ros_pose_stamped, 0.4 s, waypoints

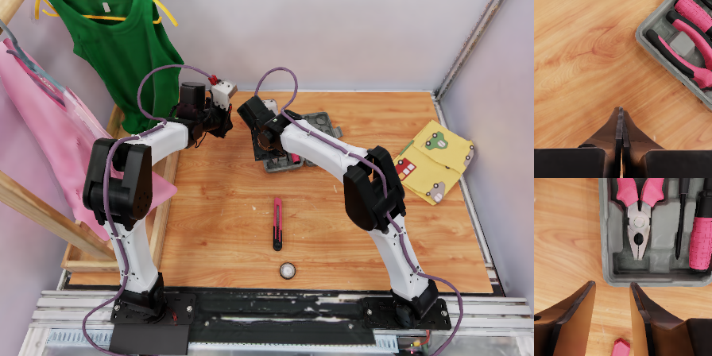R 417 34 82, 53 9 -84, 19 -98 1, 30. L 512 150 104, 68 -48 -55, -57 -82 2, 0. Camera -118 11 854, 51 3 -86, 2 -100 -2
right_pose: {position: {x: 0.4165, y: 0.0336, z: 0.0817}, orientation: {x: -0.955, y: -0.091, z: -0.282, w: 0.021}}
right_gripper: {position: 0.0304}
left_pose: {position: {x: 0.5124, y: 0.1495, z: 0.1037}, orientation: {x: 0.841, y: -0.256, z: 0.452, w: 0.149}}
left_gripper: {position: 0.0000}

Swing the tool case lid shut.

right_pose: {position: {x: 0.4254, y: 0.0435, z: 0.0650}, orientation: {x: -0.951, y: -0.103, z: -0.291, w: 0.034}}
right_gripper: {position: 0.0310}
left_pose: {position: {x: 0.5121, y: 0.1496, z: 0.1032}, orientation: {x: 0.842, y: -0.256, z: 0.451, w: 0.149}}
